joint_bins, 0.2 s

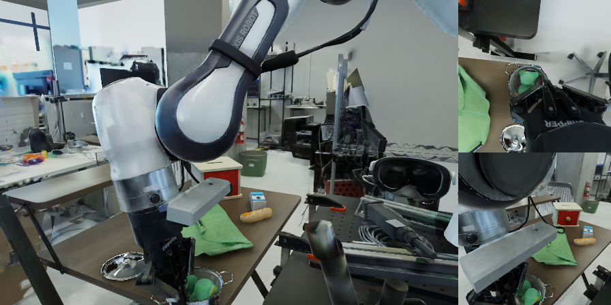R joints 18 44 20 -106 -12 134 34, 432 369 28, -26 -5 -96, -18 98 0, 7. Camera 165 683 356, 49 -85 -21, -87 -50 0

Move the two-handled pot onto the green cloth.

124 120 130 127 130 121 125 0
